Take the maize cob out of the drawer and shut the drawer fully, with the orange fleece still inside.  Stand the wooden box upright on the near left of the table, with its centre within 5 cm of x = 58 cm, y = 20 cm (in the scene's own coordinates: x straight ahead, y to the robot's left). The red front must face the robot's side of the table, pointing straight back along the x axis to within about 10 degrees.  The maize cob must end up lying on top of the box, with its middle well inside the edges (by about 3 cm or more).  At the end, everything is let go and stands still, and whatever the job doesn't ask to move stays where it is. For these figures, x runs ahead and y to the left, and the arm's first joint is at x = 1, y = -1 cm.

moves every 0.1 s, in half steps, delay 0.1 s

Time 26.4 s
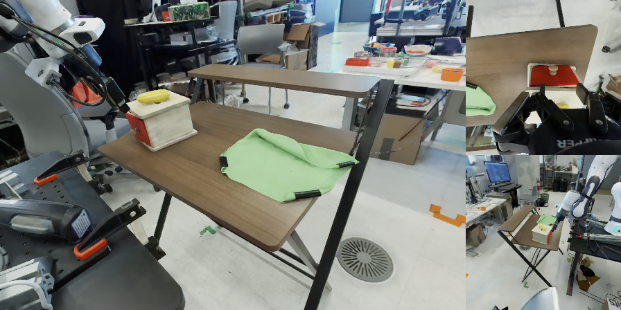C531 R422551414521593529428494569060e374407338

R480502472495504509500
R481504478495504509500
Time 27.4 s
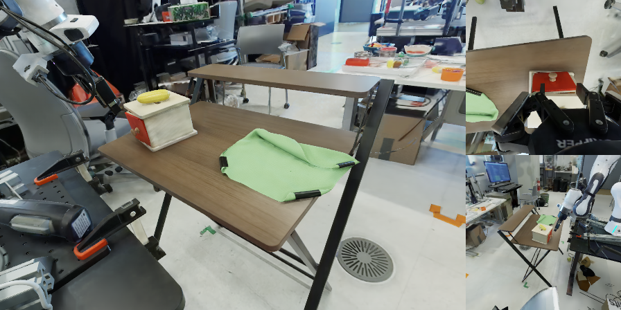C531 R418550410517595526429493570060e373404334

hold
hold
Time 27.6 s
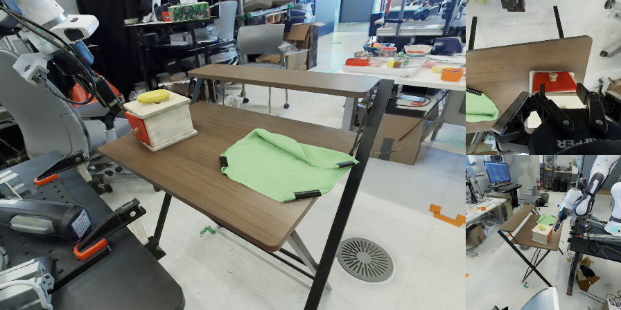C531 R419550410517595526429493570060e373404334

hold
hold
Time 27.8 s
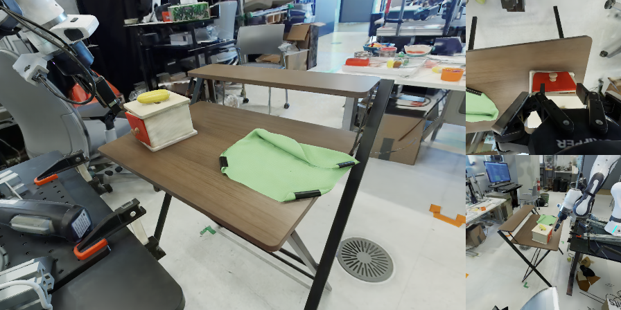C531 R418550410517595526429493570060e373404334

R503502501
R503502501
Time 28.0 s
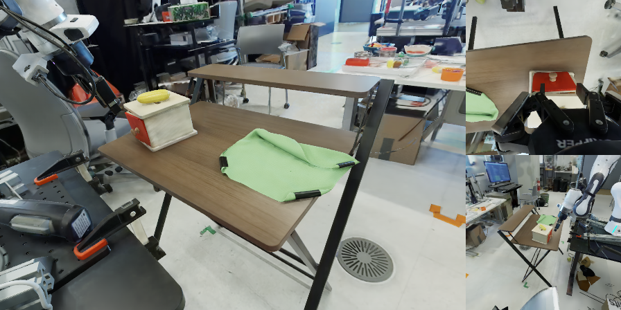C531 R418550410517595526429493570060e373404334

R503502501
hold
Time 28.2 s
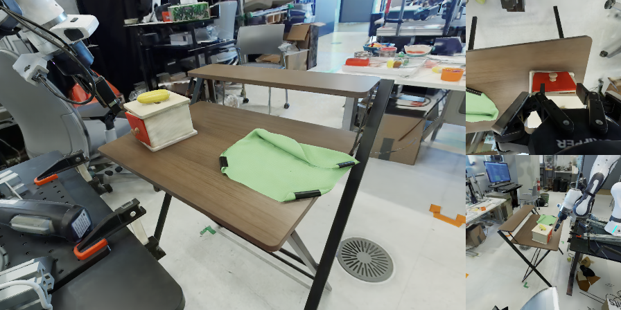C531 R418550410517595526429493570060e373404334

hold
hold
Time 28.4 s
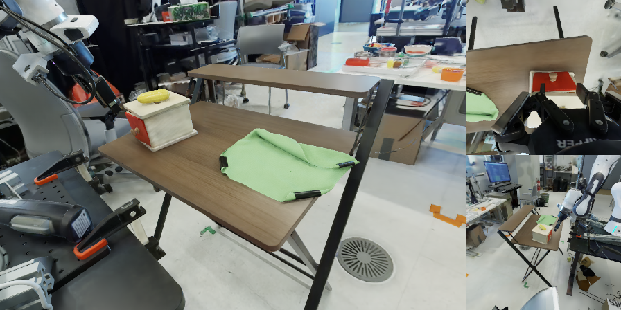C531 R418550410517595526429494570060e373404334

hold
hold
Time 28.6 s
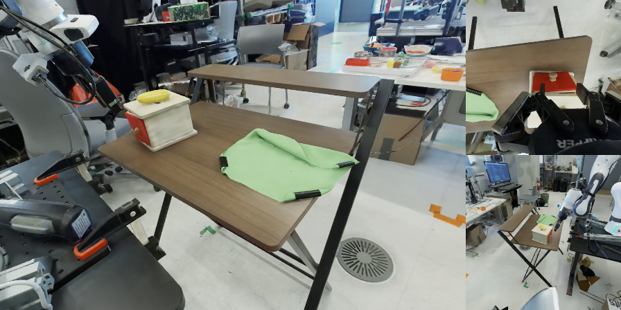C531 R418550410517595526429494570060e373404334

done
